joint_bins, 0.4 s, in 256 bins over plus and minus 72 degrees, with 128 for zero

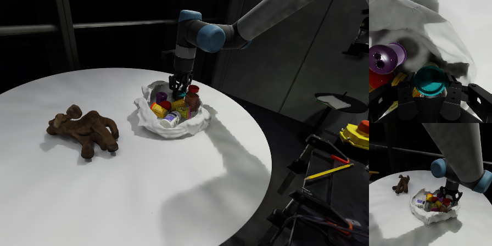R joints -200 -40 81 -131 -90 -21, 722 -120 57, -1 0 -100, 1 -100 0, 47. Camera 280 486 420, 45 -70 -56, -77 -62 15

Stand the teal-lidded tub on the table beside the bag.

128 122 128 134 128 128 22
